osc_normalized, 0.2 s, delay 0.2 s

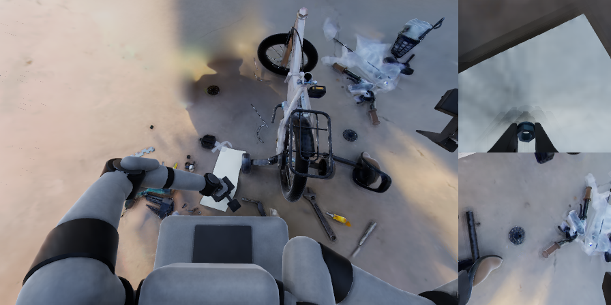R 380 -531 532, 69 11 -71, 68 -44 59, 89. L 309 12 33, 0 0 -100, -62 78 0, 11. Camera 89 -34 933, 43 1 -90, 0 -100 -1

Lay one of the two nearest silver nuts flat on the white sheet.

[0.000, 0.000, 0.000, 0.000, 0.000, 0.000, -0.98, -0.022, -0.001, -0.021, -0.001, 0.001, 0.004, 0.84]
